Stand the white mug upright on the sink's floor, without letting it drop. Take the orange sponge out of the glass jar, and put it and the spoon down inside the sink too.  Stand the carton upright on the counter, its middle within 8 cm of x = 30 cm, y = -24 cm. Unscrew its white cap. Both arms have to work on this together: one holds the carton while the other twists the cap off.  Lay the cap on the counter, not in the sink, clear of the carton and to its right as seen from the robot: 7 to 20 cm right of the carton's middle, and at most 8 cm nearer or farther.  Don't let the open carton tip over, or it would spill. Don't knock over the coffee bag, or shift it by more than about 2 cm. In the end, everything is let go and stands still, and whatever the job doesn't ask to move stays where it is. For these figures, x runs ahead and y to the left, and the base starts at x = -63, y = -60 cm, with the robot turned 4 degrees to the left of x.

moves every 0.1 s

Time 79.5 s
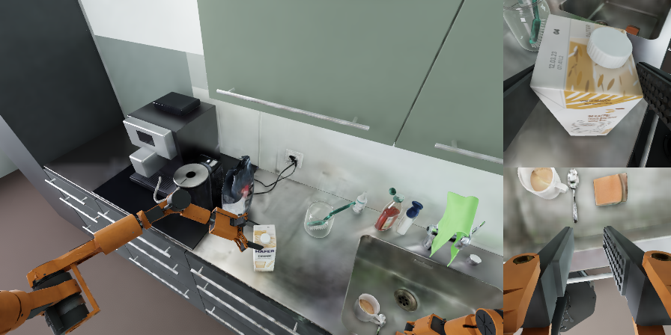C541 R614706297510598515580501440027e610647211 L509686366582557502503499400073e395625303 E500541

L500509502
L500509501
L500509501
L500509500
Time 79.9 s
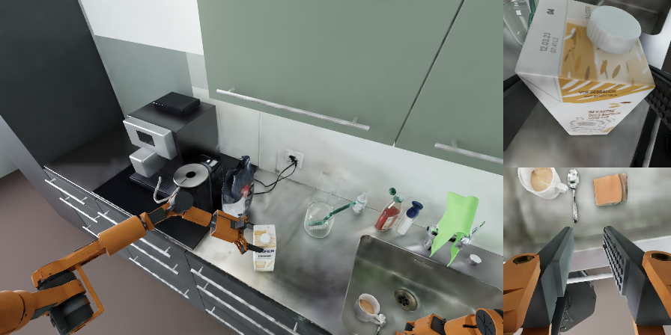C541 R614706297510598515580501440027e610647211 L509690366582558501502499400073e397625303 E500541

L500506500
L500505500
L500506500
L500506500
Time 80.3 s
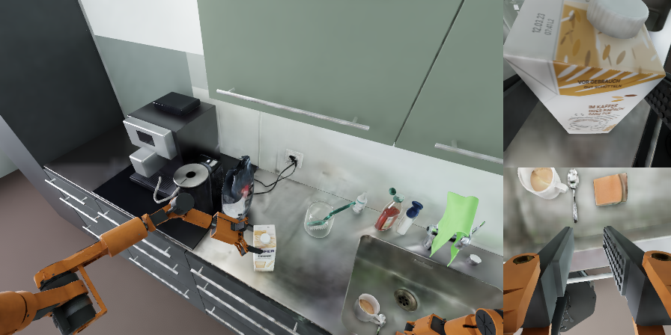C541 R614706297510598515580501440027e610647211 L509692366582558501502499400073e399626303 E500541

L500505500
L500505500
L500506500
L500504500
